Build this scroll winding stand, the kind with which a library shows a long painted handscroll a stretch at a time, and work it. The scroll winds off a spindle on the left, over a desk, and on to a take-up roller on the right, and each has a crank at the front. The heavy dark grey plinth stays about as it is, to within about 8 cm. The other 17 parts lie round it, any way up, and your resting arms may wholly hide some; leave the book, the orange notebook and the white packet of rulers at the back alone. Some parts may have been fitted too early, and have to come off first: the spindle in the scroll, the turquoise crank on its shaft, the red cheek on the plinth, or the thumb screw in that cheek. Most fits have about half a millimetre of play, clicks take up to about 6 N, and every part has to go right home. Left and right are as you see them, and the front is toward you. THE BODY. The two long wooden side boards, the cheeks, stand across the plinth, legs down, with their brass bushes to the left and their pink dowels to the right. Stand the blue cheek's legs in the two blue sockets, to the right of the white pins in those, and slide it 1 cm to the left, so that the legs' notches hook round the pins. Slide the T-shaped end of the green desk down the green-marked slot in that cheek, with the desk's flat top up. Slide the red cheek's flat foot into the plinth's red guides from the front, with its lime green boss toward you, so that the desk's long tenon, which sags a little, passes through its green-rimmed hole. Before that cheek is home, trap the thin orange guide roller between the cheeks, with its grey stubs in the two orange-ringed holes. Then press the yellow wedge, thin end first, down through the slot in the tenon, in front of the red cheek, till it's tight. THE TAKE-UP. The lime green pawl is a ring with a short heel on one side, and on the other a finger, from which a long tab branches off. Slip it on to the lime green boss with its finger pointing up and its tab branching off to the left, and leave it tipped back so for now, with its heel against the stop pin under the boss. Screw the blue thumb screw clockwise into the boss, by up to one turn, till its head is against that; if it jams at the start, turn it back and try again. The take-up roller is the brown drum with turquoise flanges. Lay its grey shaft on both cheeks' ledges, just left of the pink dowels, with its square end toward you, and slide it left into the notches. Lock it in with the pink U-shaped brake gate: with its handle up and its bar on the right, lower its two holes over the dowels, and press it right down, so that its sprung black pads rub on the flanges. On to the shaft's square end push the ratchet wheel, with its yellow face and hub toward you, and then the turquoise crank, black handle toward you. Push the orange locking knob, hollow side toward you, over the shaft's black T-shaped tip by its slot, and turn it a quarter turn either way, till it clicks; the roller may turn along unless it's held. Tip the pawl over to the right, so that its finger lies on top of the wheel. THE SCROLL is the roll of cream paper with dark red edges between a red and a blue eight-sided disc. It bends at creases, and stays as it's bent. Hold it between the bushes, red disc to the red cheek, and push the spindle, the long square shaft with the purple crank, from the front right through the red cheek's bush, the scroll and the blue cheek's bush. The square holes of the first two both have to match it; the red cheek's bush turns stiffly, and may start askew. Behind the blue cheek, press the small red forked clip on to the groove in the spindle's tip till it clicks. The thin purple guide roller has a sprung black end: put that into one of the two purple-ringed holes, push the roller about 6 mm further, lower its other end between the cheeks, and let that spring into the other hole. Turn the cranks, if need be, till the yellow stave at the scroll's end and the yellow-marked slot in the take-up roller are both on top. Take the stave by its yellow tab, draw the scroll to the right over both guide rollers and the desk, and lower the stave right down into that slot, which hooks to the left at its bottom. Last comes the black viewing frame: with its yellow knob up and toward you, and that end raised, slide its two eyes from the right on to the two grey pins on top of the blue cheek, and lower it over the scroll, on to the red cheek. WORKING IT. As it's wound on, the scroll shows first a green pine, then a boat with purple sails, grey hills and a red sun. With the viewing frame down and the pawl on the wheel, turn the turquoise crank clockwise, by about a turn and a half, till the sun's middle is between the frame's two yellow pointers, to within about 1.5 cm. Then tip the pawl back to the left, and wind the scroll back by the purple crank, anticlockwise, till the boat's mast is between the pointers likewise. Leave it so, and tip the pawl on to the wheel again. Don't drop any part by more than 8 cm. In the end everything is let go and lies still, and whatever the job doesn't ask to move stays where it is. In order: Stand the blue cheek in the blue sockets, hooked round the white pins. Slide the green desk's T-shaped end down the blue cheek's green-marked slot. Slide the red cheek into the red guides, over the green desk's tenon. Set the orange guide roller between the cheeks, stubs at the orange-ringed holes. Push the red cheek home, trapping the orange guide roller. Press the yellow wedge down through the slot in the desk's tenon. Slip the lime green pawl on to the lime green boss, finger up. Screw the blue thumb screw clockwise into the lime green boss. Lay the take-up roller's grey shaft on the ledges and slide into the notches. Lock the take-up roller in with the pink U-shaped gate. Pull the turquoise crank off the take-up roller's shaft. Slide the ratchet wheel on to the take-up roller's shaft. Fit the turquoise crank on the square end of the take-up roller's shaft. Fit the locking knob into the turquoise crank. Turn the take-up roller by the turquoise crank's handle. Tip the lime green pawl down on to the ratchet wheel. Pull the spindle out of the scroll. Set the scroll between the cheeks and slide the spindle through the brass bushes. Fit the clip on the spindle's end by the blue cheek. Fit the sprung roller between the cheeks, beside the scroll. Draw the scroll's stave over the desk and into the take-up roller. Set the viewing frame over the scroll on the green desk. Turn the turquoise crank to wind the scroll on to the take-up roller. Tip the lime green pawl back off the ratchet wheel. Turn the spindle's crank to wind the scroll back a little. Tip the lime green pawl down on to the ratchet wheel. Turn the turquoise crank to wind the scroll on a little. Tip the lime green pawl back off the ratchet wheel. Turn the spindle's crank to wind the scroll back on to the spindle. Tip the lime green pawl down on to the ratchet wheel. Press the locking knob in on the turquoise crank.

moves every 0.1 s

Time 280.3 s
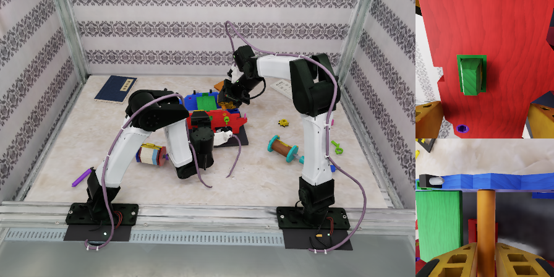C544 R510679482448581525585552511013 L489683466488500599499600500070

L501500496
L501501496
L501500496
L501500496
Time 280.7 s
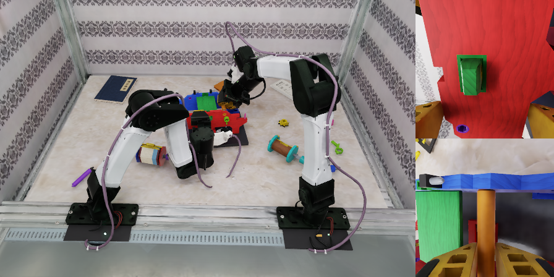C544 R510679482447581526585552511013 L489683466488500599499600500070

L501501496
L501501496
L501500496
L501501496
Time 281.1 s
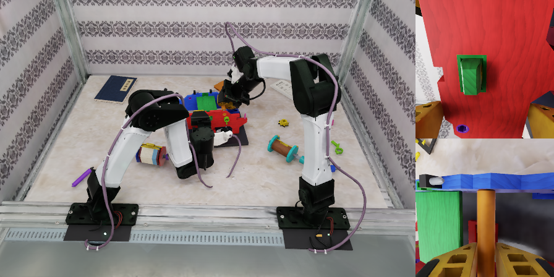C544 R510679482448581526585552510013 L489683466488500599499600500070

L501501497
L500501498
L501500498
L501501498
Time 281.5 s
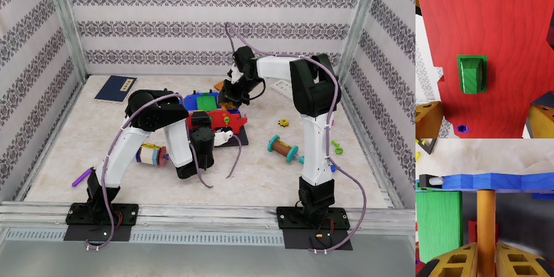C544 R510679482448581526585551510013 L489683466487500599499600499070

L498500502
L496499506501500500490
L496499506
L495499508501498500490
L495499509501497500490
L495499511501498500490
L495499514501500499490
R500500499499501500490 L495498515
R499500499499502500490 L493498516501501499490
